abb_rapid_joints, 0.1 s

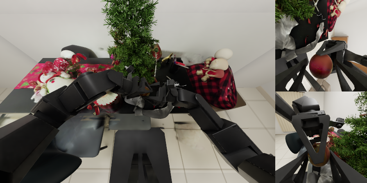R joints -6 28 26 -111 -41 46 18, 399 -12 236, 18 98 0, 98 -18 0, 53. L joints 37 -28 -51 133 109 67 -40, 398 -10 235, 7 -77 -64, -11 -64 76, 74. Torso joints 49. Base. Camera 220 22 559, 49 0 -87, 0 -100 0
T_ROB_R: MoveAbsJ [-5.8,28.0,25.9,-111.1,-41.2,45.6,17.7], vmax, fine, tool0;
T_ROB_R: g_MoveTo 52.7;
T_ROB_L: MoveAbsJ [36.7,-27.9,-51.2,133.0,108.9,67.0,-40.4], vmax, fine, tool0;
T_ROB_L: g_MoveTo 73.9;
Set_torso [49.1];
Set_base [0.0,0.0,0.0];

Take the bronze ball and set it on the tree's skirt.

T_ROB_R: MoveAbsJ [-5.8,28.2,25.7,-111.1,-41.3,46.0,17.0], vmax, fine, tool0;
T_ROB_R: g_MoveTo 48.6;
T_ROB_L: MoveAbsJ [36.7,-27.9,-50.6,133.0,110.0,67.0,-40.9], vmax, fine, tool0;
T_ROB_L: g_MoveTo 74.6;
